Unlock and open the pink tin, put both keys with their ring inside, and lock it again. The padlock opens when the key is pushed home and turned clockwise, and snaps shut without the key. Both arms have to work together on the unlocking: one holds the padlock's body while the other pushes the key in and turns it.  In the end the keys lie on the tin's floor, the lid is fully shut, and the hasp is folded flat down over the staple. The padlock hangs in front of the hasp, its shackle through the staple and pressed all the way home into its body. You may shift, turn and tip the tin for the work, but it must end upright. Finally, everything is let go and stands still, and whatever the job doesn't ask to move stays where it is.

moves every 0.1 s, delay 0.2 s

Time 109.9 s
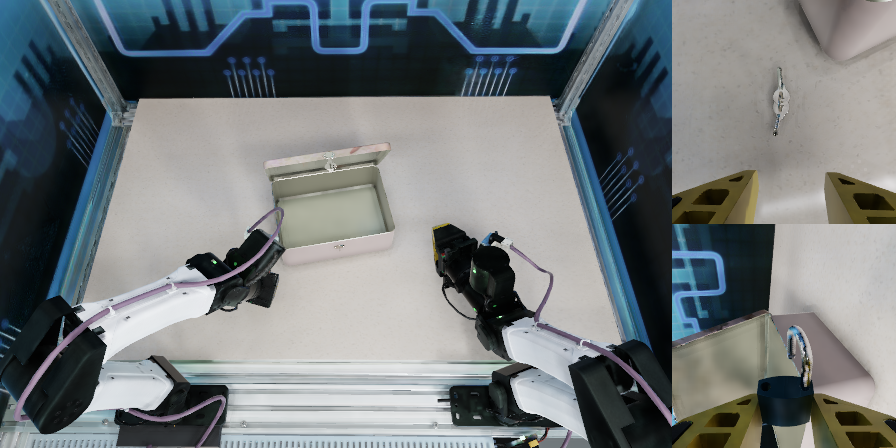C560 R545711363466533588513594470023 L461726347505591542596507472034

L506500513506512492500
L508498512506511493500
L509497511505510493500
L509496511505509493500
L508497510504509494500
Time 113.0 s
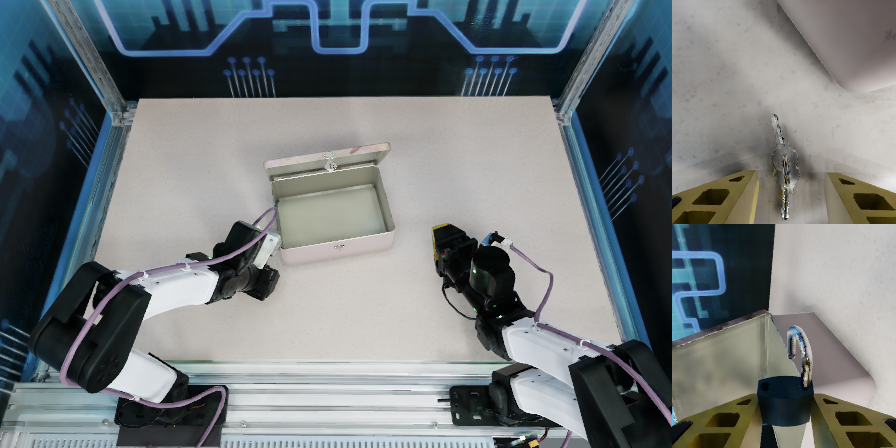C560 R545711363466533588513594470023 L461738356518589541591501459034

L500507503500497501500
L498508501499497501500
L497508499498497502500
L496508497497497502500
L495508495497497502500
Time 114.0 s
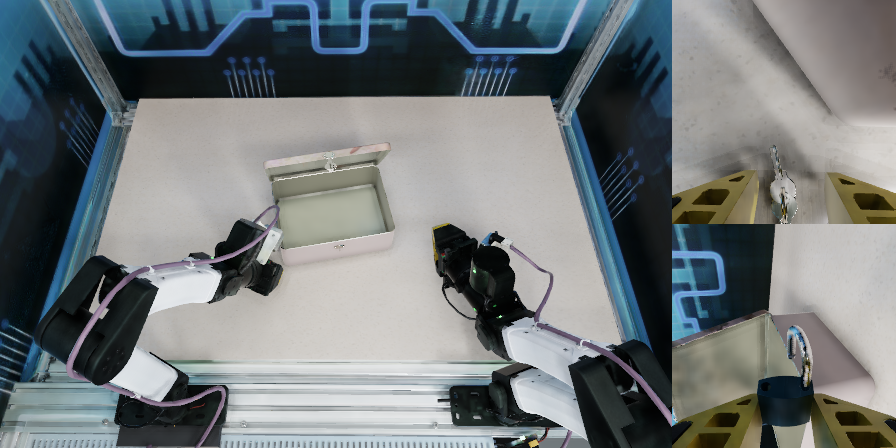C560 R545711363466533588513594470023 L462738359519587545592500460034

L494508493496499503500
L494507493496499503500
L494508493496499503466
L494508493496499503466
L495508492496499503486
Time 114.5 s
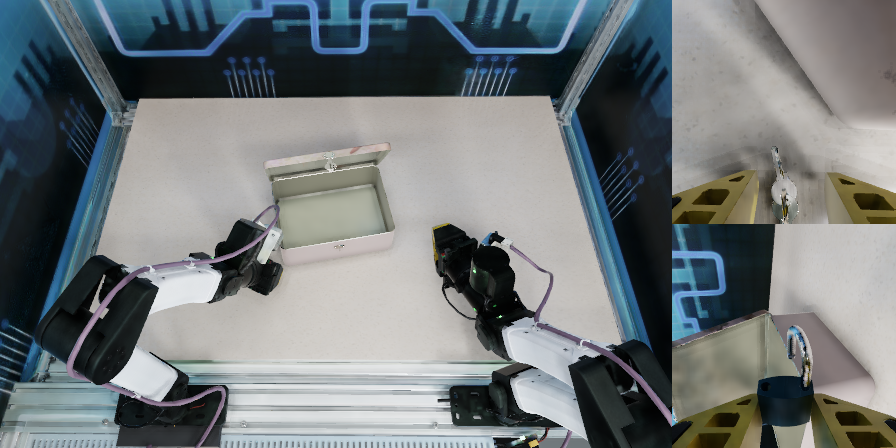C560 R545711363466533588513594470023 L462738360519587546592500461014

L495508492496499503488
L495508492496499503488
L495507492496500503488
L495508492496500503490
L495507492496500503490
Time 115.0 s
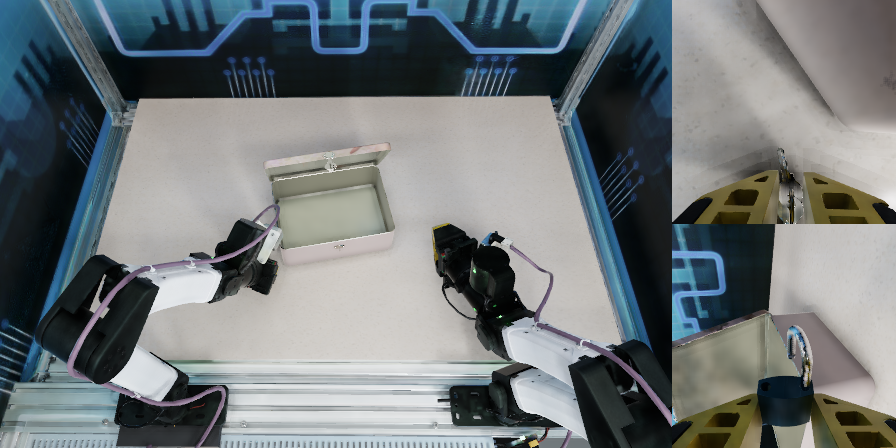C560 R545711363466533588513594470023 L462738360519587546592500462013

L495507492496500503490
L495508492496500503490
L495508492496500503490
L495507492496500503490
L495507492496500503490
L495507492496500503490
L494495490496500503490
L493482488496500503490
L493463487497498502490
L494444489499496501490
L505429498503493499490
L513423501504491498490
L522439502502487500490
L527455502501482502490
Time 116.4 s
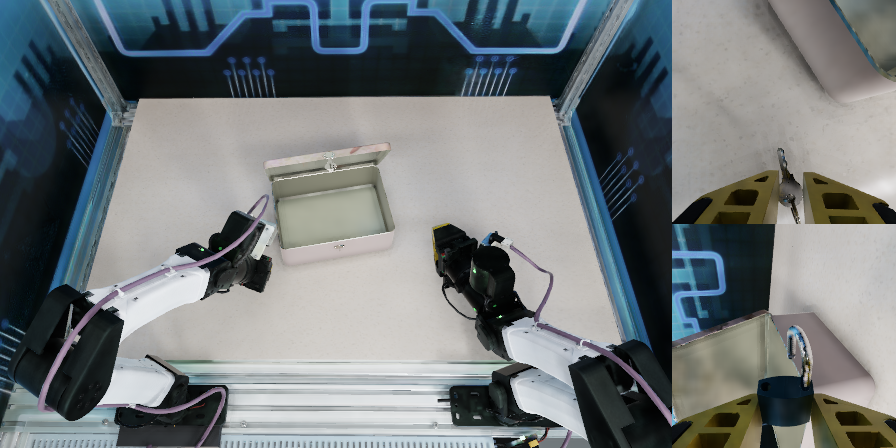C560 R545711363466533588513594470023 L462722356516589544594500465013

L527468503500481503490
L529477506501479503490
L530478509504477502490
L532477511507478501490
L534479512509478500490
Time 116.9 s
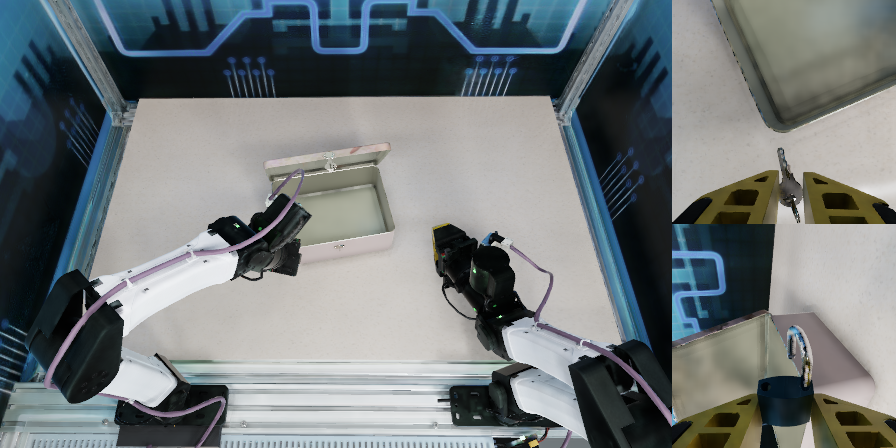C560 R545711363466533588513594470023 L476713357505590543598504481013

L533481513511478500490
L532483513511480500490
L521484511510484499490
L515485510510486498490
L512485509510488499490
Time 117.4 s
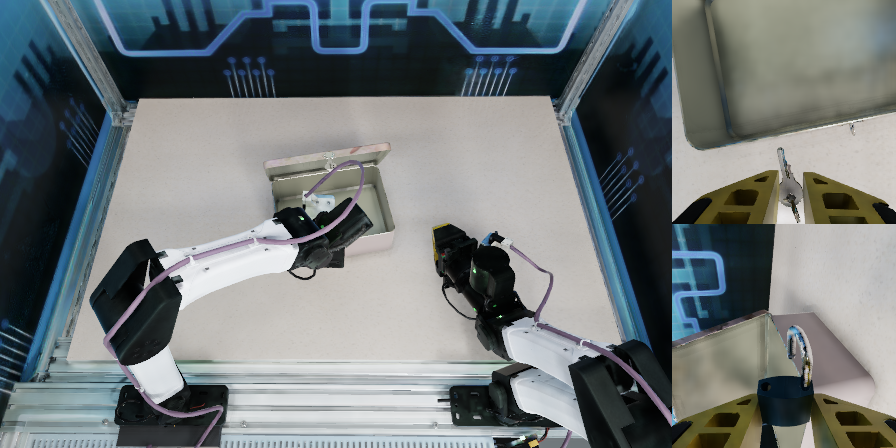C560 R545711363466533588513594470023 L492712360494587549600506502013

L516486509510490499490
L517487508510492499490
L512486508509494499490
L510485508508494499490
L509484508508495499490
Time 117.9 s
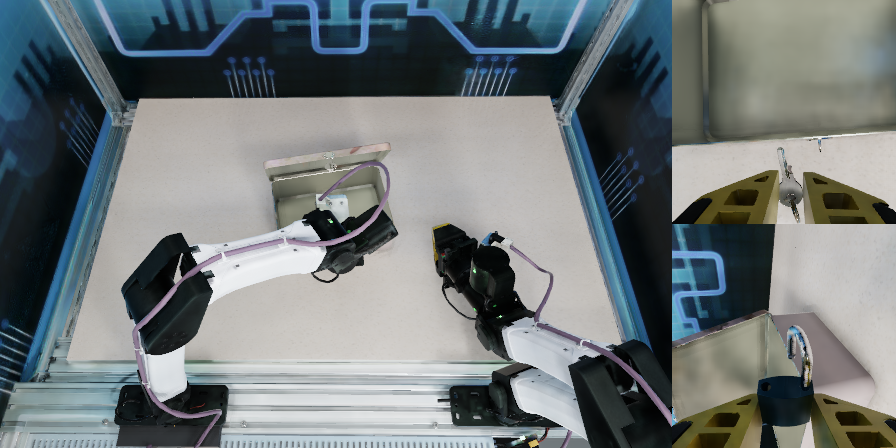C560 R545711363466533588513594470023 L497713362489584554599505512013

L510485507507496499490
L510486506507496499490
L509486505507497499490
L506485505506497499490
L504485505505498500490
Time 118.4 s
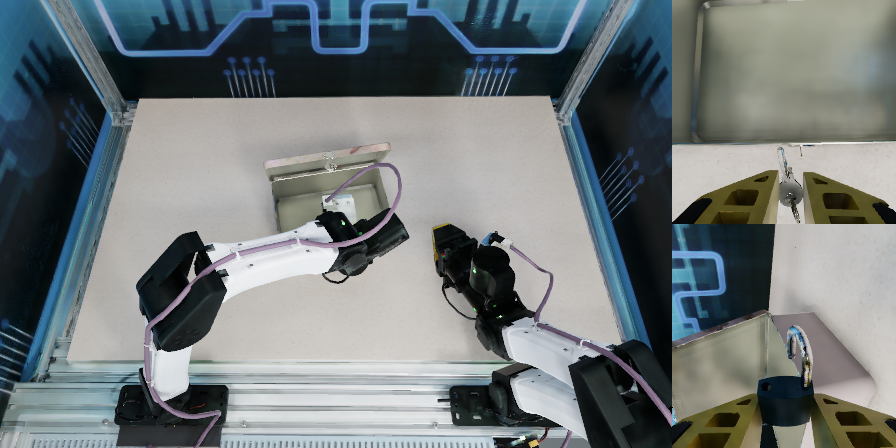C560 R545711363466533588513594470023 L501714363487582556598503517013

L503484505505499500490
L502484505505499500490
L502485504504499500490
L502485504504499500490
L502487503504500500490
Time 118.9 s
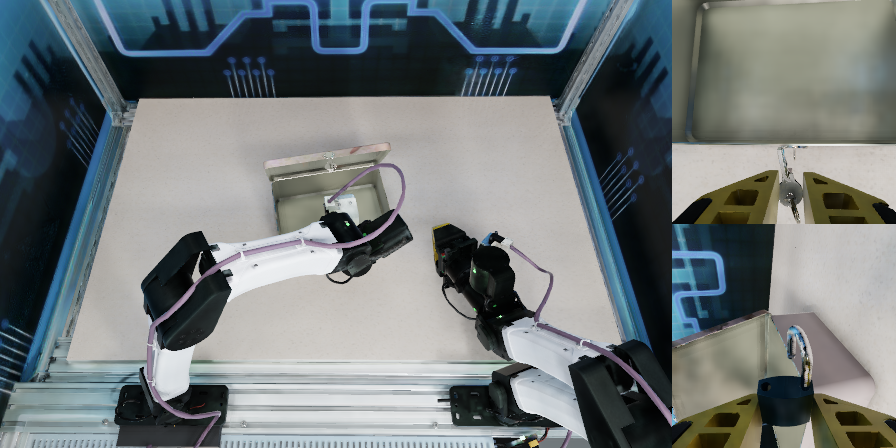C560 R545711363466533588513594470023 L501713363487581557598503519013

L500492502
L499496500
L499497500
L500497500
L500497500
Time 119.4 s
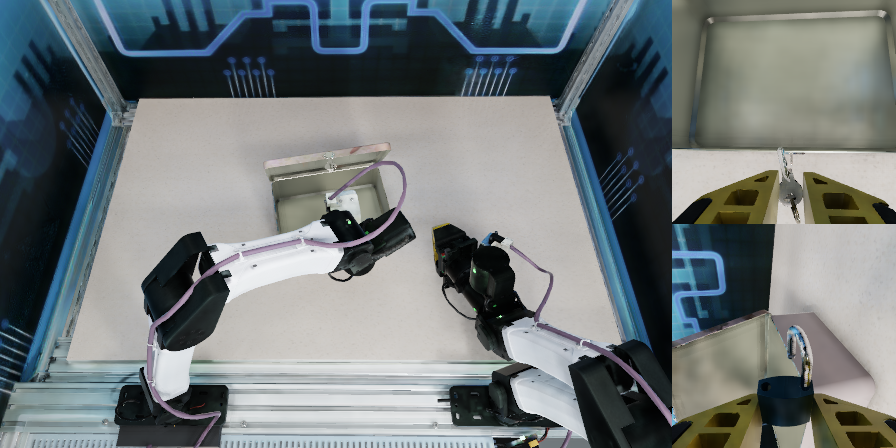C560 R545711363466533588513594470023 L502710364486579560598503519013

L500497500
L501498500
L500498500
L501498500
L500498500
L500498500
L501498500
L500498500
L500498500
L500498500
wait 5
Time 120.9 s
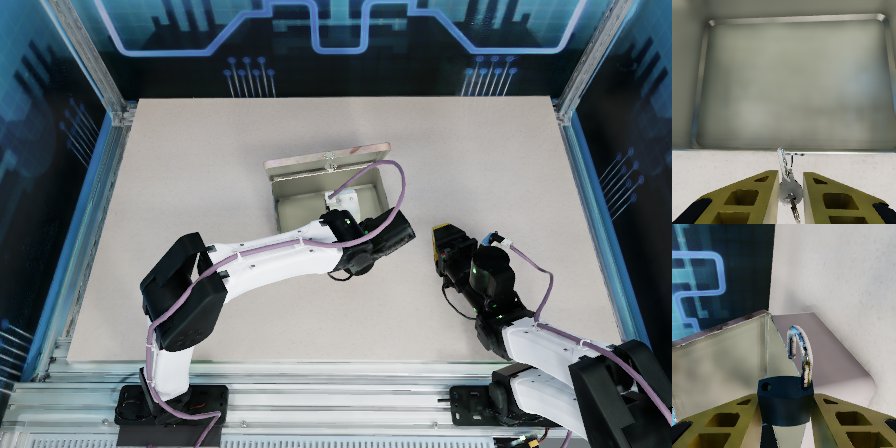C560 R545711363466533588513594470023 L502710364486579560598502519013

hold
L498507509502500501490
L497513519505501502490
L495520527507501502490
L494524534509500502490
L494526537507500502490
L497530537505500501490
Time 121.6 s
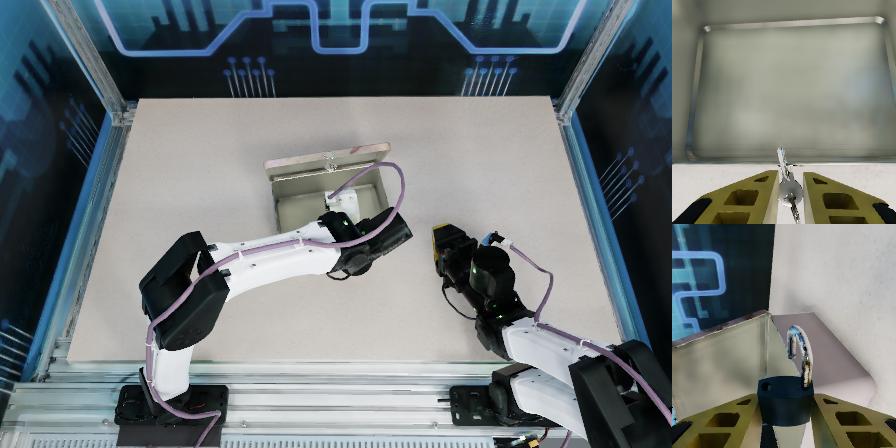C560 R545711363466533588513594470023 L500712368487577563598502517013

L498537535498500501490
L497543532491500501490
L498544529485501500490
L502539526483502497490
L504531518485502497490
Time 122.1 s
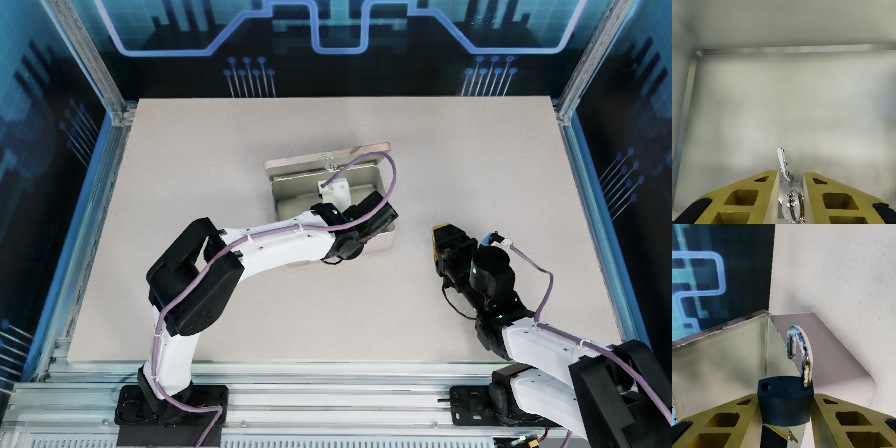C560 R545711363466533588513594470023 L497721381485578561598503520013

L503531510487503498490
L502532506488503500490
L501533505489502501490
L500529505491501501490
L499527504493501501490
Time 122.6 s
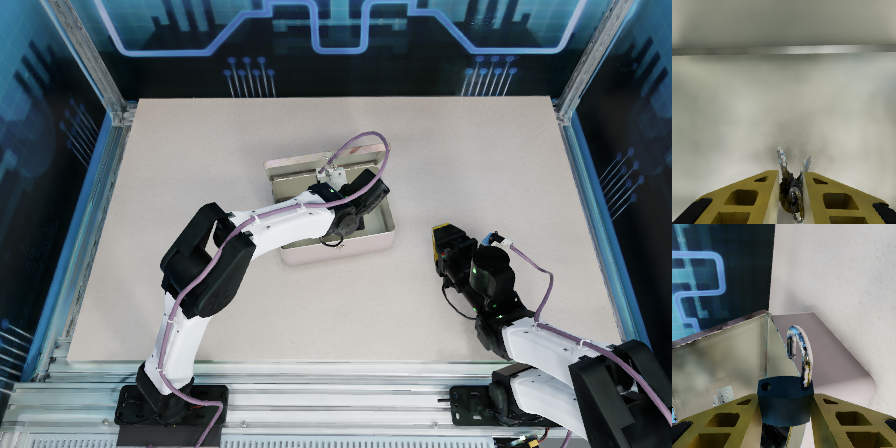C560 R545711363466533588513594470023 L497726387489584553598501518013

L499525504494501501490
L500526505495501501490
L500528506495500501490
L500527507496500500490
L502523507497500499490
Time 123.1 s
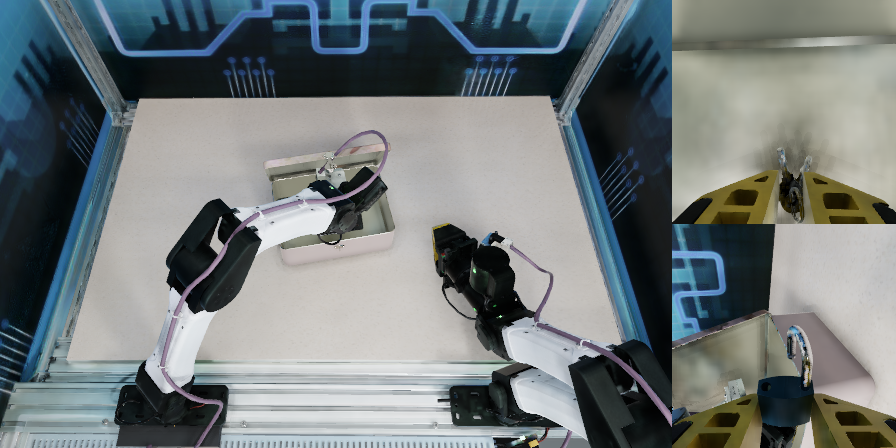C560 R545711363466533588513594470023 L497730388489586550598503518013

L503519507
L503518506
L503518505
L503518505
L503518504
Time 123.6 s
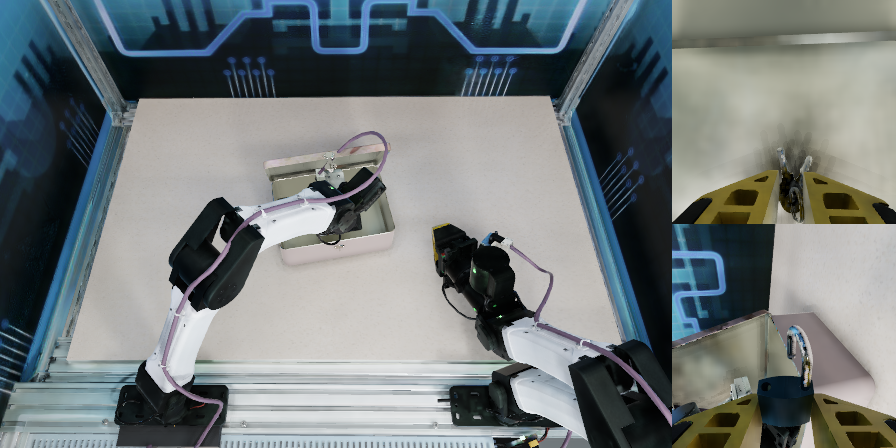C560 R545711363466533588513594470023 L496731388489586550598503518013

L502515504
L502508503
L503501503
L503498502
hold
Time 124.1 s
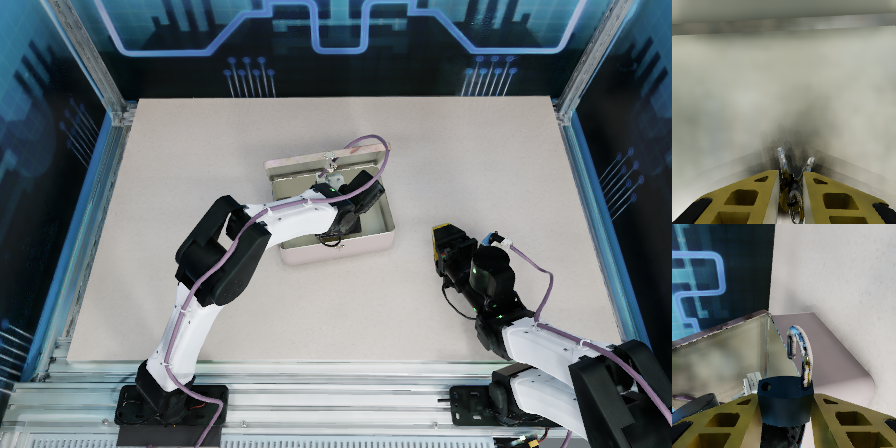C560 R545711363466533588513594470023 L497736389489587548598503518013

hold
hold
L499501499500500501522
L499501499500500501522
L499501499500500501518
hold
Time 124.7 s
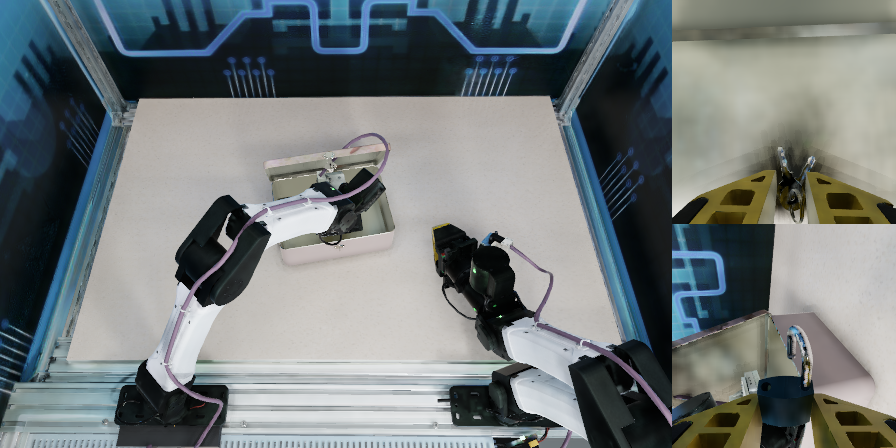C560 R545711363466533588513594470023 L497735390490587548598502518032

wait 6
L500489492
L502477485501500501500
L501468478508500502500
L503458472515499503500
L503450469520499502500
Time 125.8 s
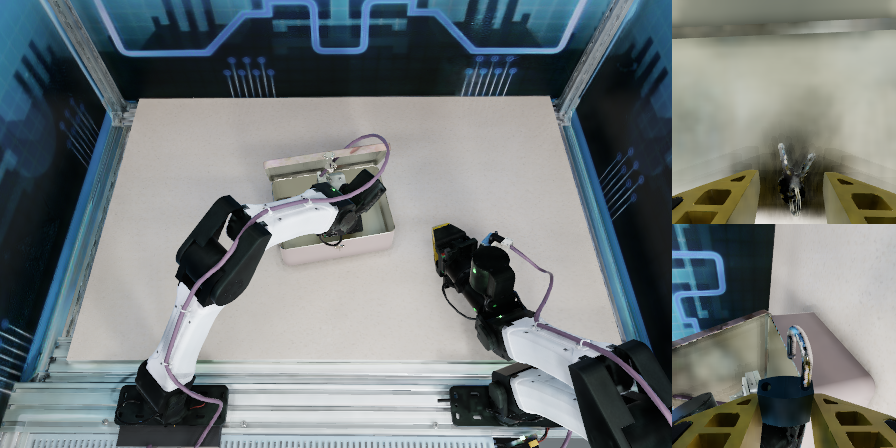C560 R545711363466533588513594470023 L498735387488587548599504516033

L505446473523498500500
L504449475518496498500
L502453475512495498500
L499450475510495498500
L496445472509495499500
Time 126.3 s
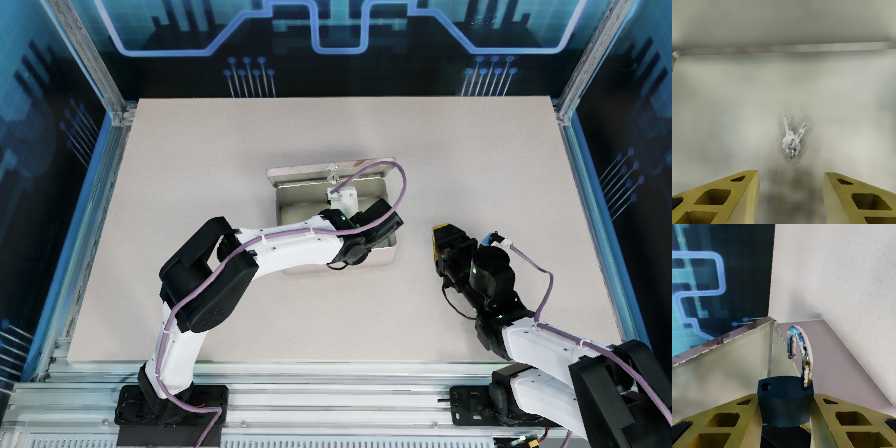C560 R545711363466533588513594470023 L502722375488576564599505514033

L494434480511496499500
L494425489513496499500
L490422503514496499500
L486424511513496500500
L483432521511496501500
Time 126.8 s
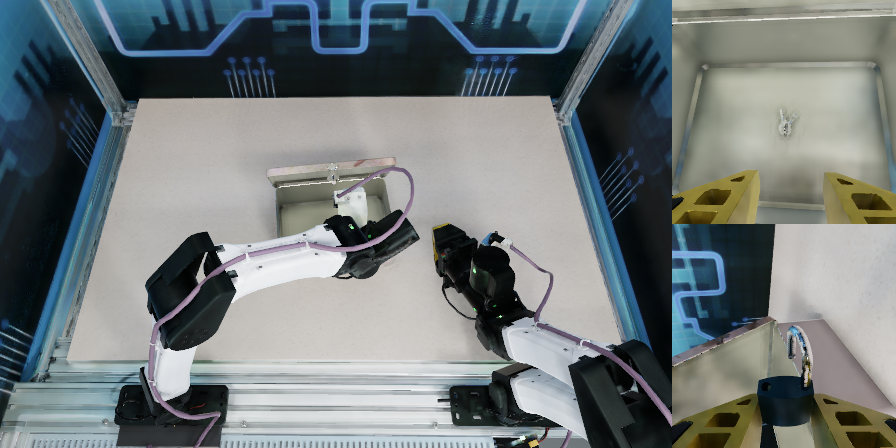C560 R545711363466533588513594470023 L504704369487569571599503515033

L481437529510498502500
L478441537509498503500
L477444539508498504500
L483458525506499503500
L489475512504500504500
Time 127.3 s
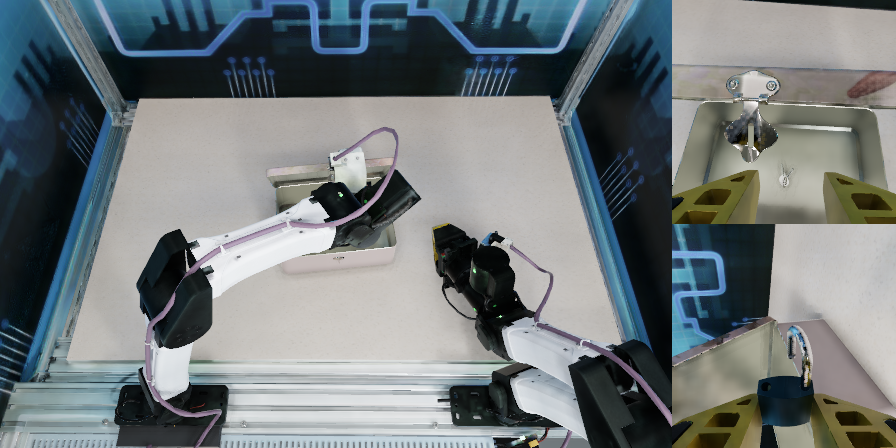C560 R545711363466533588513594470023 L502684381485561578598500518033

L492491502501501504500
L494494499501500503500
L494494499
L494494500
L494495499
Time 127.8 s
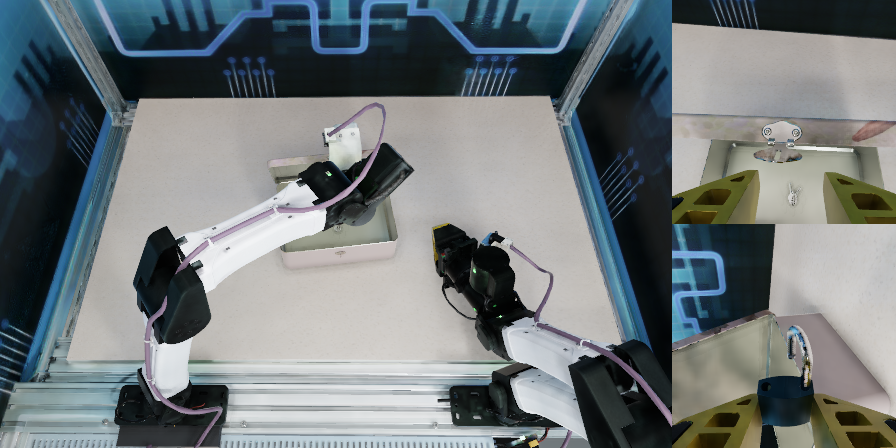C560 R545711363466533588513594470023 L500679384485559579598502517033

L495495499
L496495499
L497496499
L497496499
L498496499
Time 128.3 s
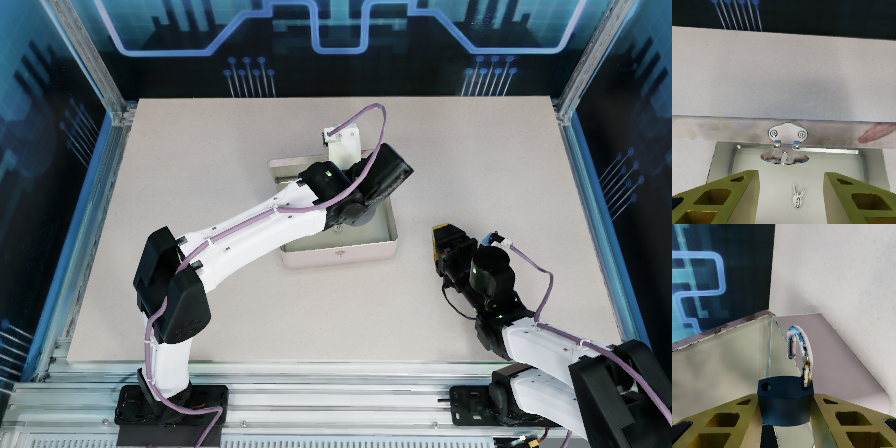C560 R545711363466533588513594470023 L499679384483558580598504518033

L498496499
L498496500
L498496500
L499498500
hold
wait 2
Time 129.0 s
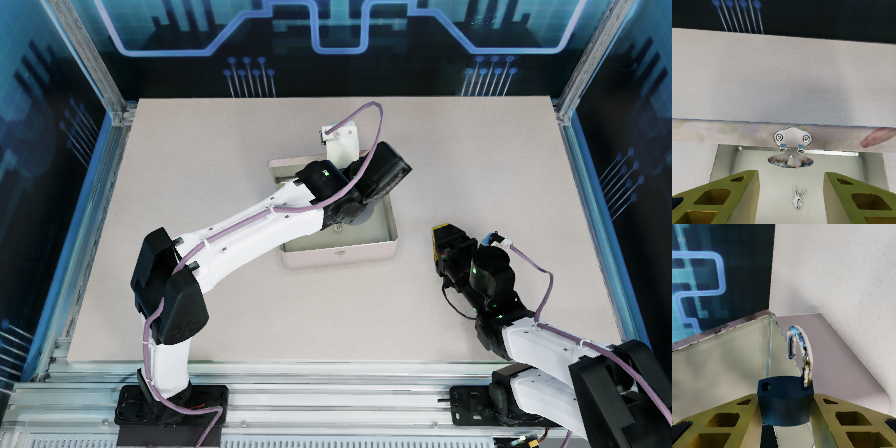C560 R545711363466533588513594470023 L499678384484558580598503518033

L500500501492501499500
L500498501485503498500
L502497503478504496500
L505507502473505496500
L507525499471506500500
L506536495472507502500
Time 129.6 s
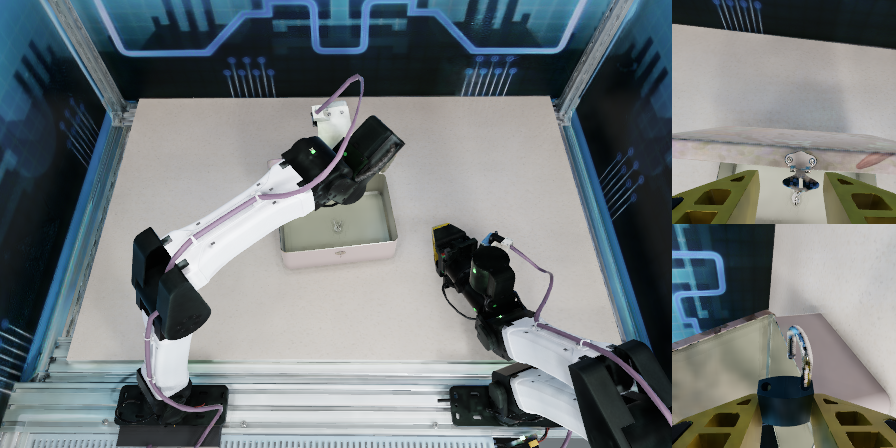C560 R545711363466533588513594470023 L497668387488565575598497518033

L506538493478506503500
L506534495484505502500
L508529498489504501500
L510525501492503501500
L510523502494503501500
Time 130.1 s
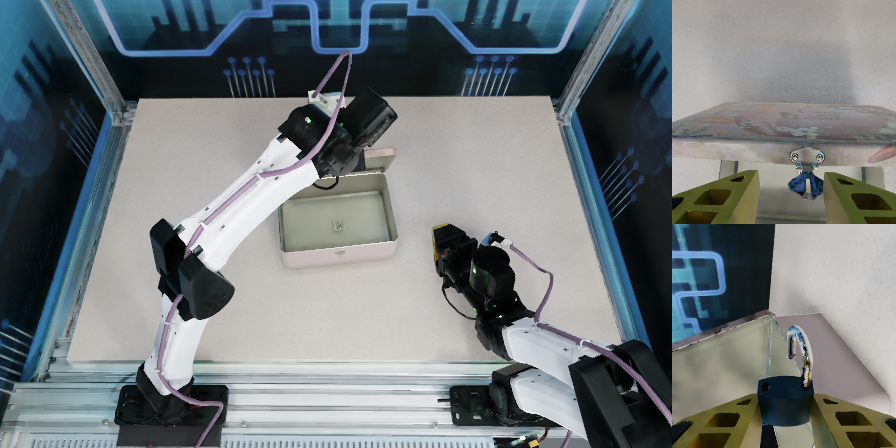C560 R545711363466533588513594470023 L496673387490578561599501515033

L510523501494503501500
L510522501494503501500
L510522501494502501500
L510521502495502501500
L509519502495502501500
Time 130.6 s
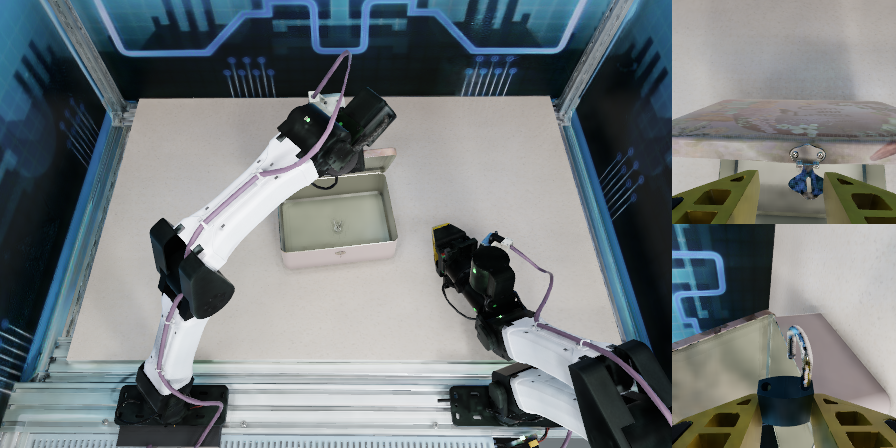C560 R545711363466533588513594470023 L496674387490579560599501514033

L506512501497501500500
L504503500
L502497500
L501496501
L501496501
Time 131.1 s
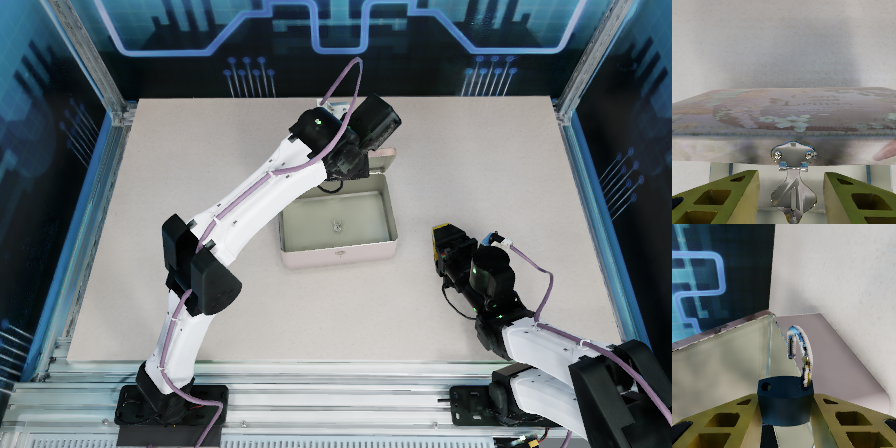C560 R545711363466533588513594470023 L498680387490582556599504513033

L501496501
L500498500
hold
hold
hold
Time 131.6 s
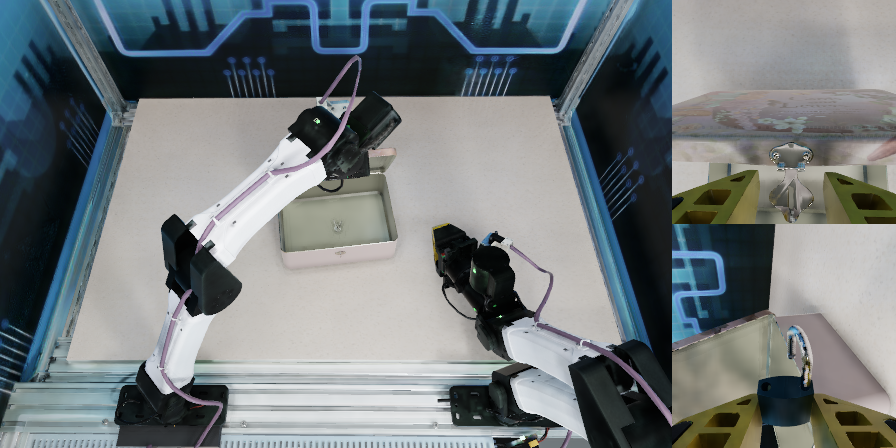C560 R545711363466533588513594470023 L498679387491582557599503513033

L500500500500500500495
L500500500500500500495
L500500500500500500495
L500500500500500500495
L500500500500500500495
L500500500500500500495
L500500500500500500495
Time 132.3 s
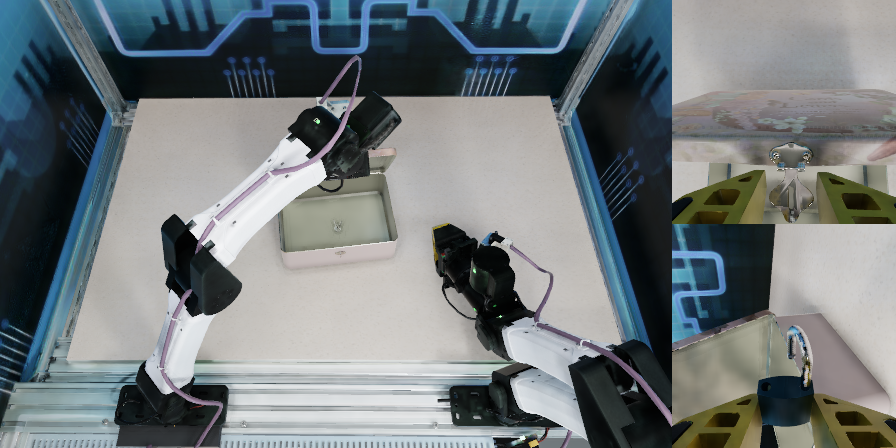C560 R545711363466533588513594470023 L498679387491582557599503513024

L500500500500500500495
L499500500500500500495
L500500500500500500495
L500500500500500500495
L499500500500500500495
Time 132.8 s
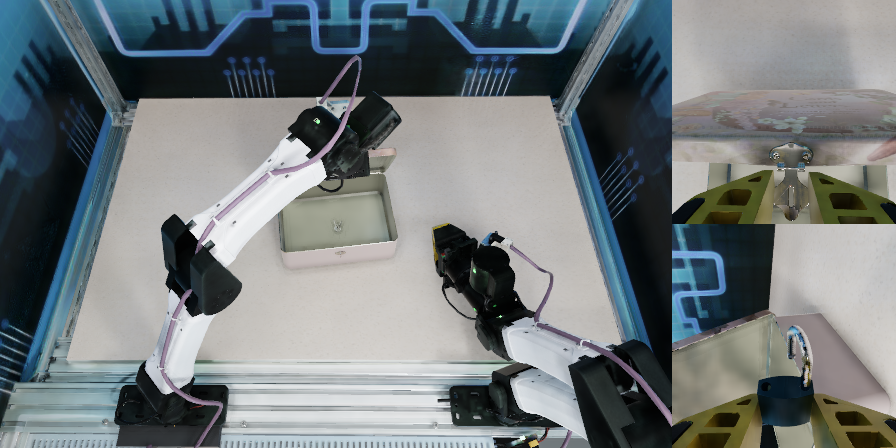C560 R545711363466533588513594470023 L498679387491582557599503513016

L499500500500500500495
L500500500500500500495
L500500500500500500495
L500500500500500500495
hold
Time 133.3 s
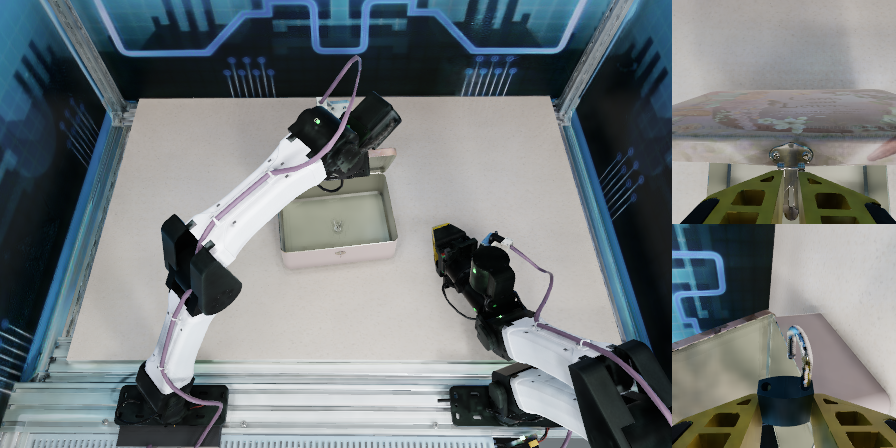C560 R545711363466533588513594470023 L498679387491582557599503513004

hold
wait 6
L500500500500500500535
L500500500500500500535
L500500500500500500521
hold
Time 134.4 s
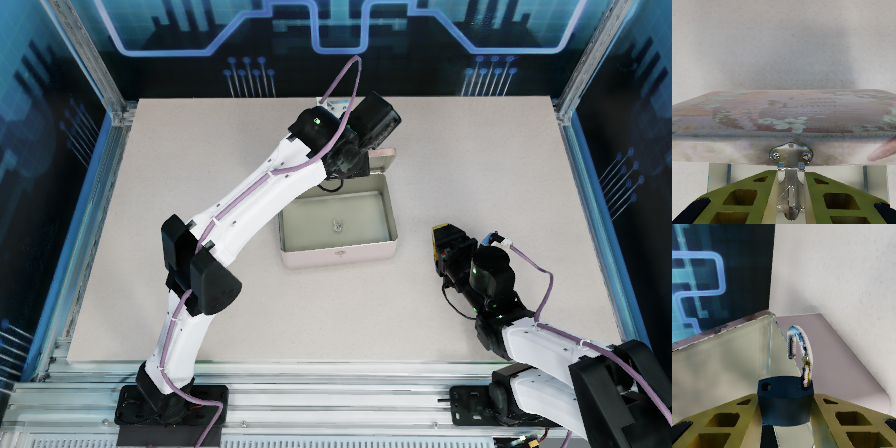C560 R545711363466533588513594470023 L498679387491582557599503513034

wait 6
L500503498
L500505497502500500500
L500505497
L501496497505500498500
L502485498508500496500
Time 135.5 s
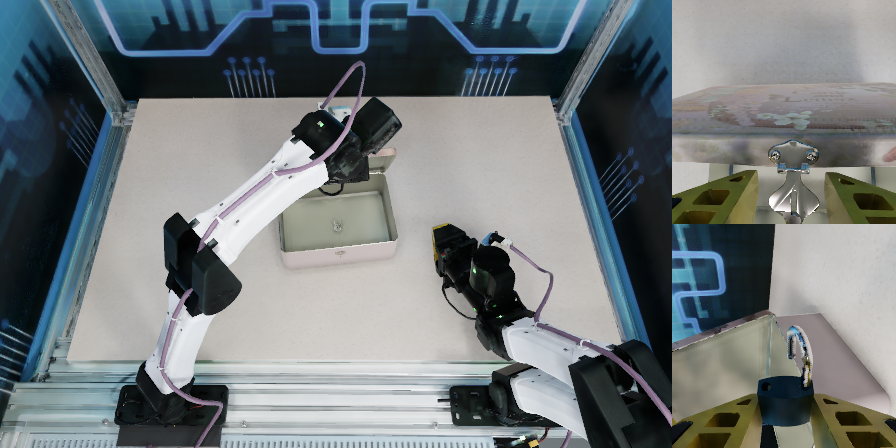C560 R545711363466533588513594470023 L497686386487584553599508512034

L502481498509500495500
L502480498508500496500
L503480500508500496500
L502481501507499497500
L501481500506499498500
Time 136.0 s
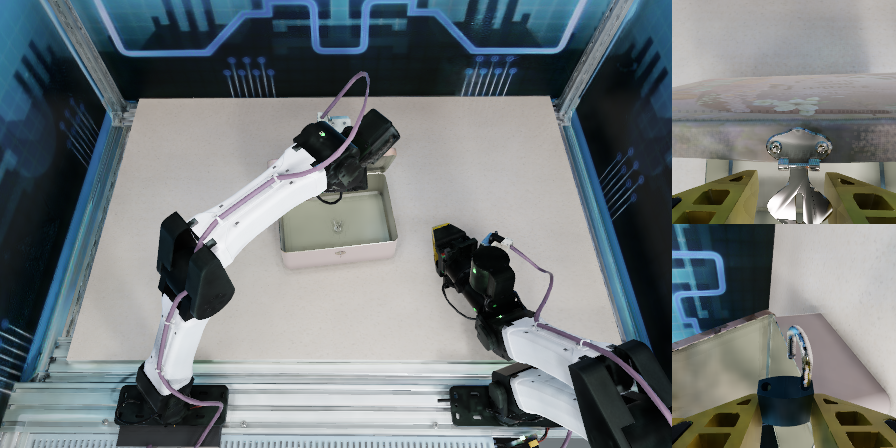C560 R545711363466533588513594470023 L498687386489583555599506512034

L500481499506499498500
L501482499505499497500
L500485500504499497500
L500491501502499498500
L501498501
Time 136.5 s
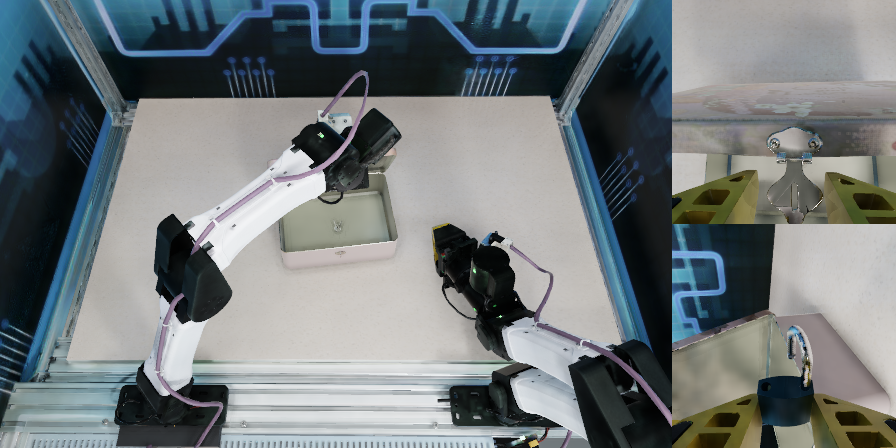C560 R545711363466533588513594470023 L498683386490580559599503513034

L501501501
L501502501
L501503501
L501503501
L501503501
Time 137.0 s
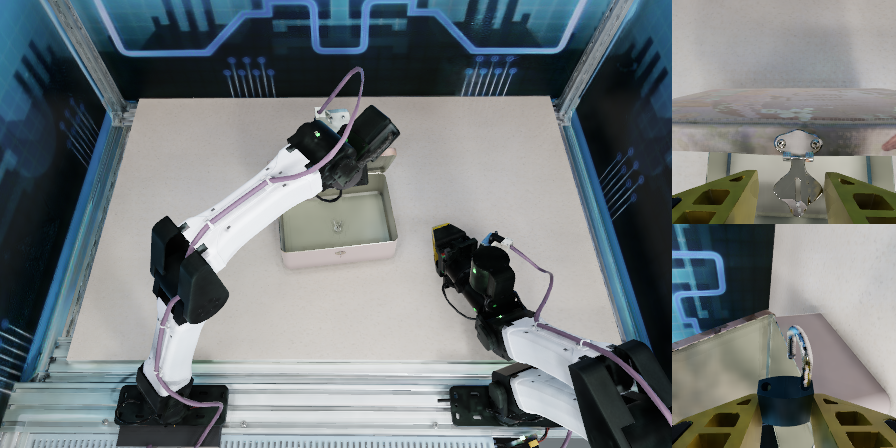C560 R545711363466533588513594470023 L498681386490579560599502513034

L500505500
L500506500
L500506500
L500506500
L500506500
L500506500
L500506499
L500505499
L499503499
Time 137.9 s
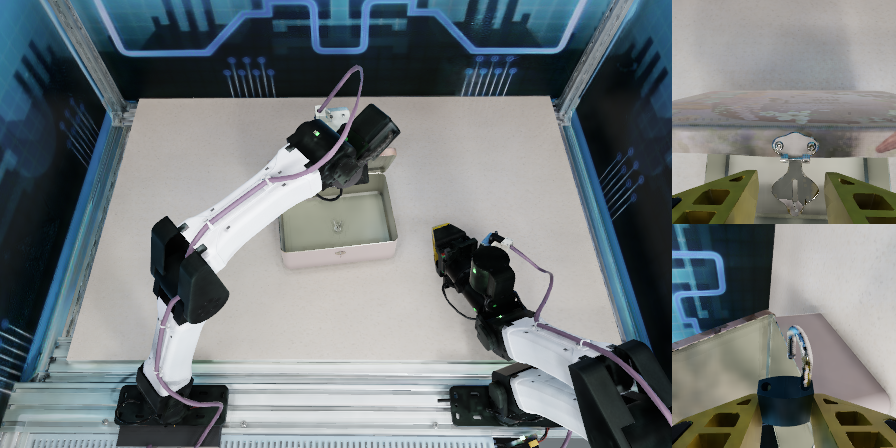C560 R545711363466533588513594470023 L498681386490579560599502513034

L499503499
L499502499
L499502499
L499502499500500501466
L499502499500501501466
L499502499500500501478
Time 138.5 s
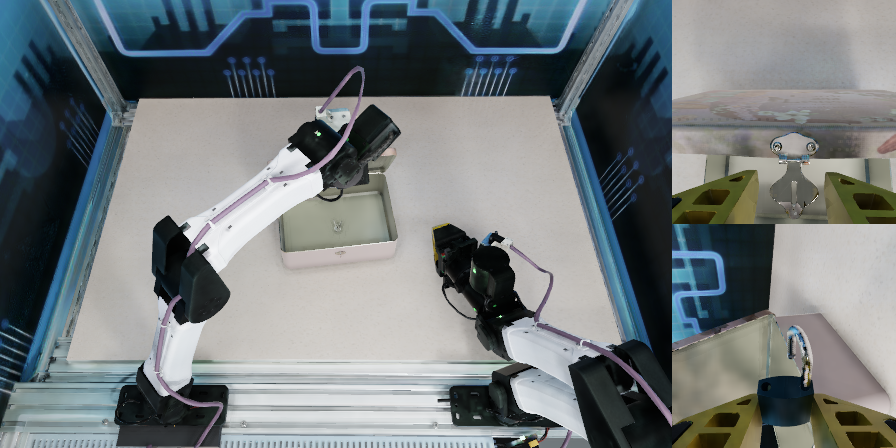C560 R545711363466533588513594470023 L498681386490579560599502513023

L499502499500500501478
L499502499500500501478
hold
hold
hold
hold
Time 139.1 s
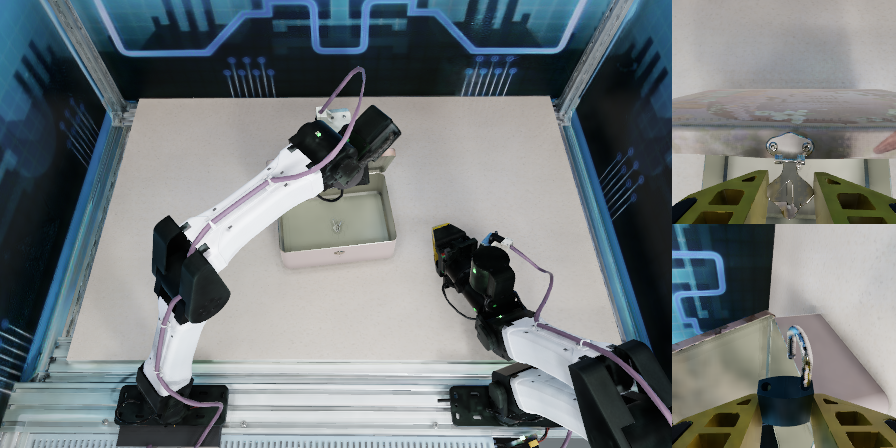C560 R545711363466533588513594470023 L498682386490579560599502513023

hold
hold
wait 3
L501508488504501501490
L504516478509501501490
L506522471513500501490
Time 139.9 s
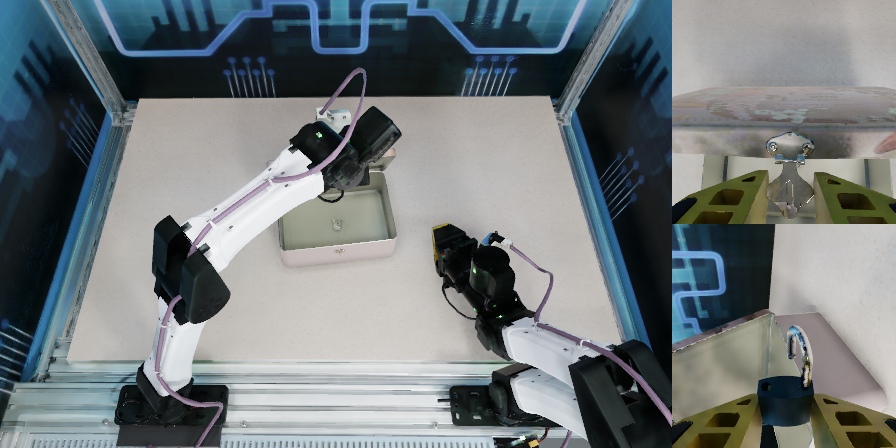C560 R545711363466533588513594470023 L498683385490579561599502513023

L507519475518499501490
L506514483522497500490
L505509488524496498490
L504506492526496497490
L504505492526496497490
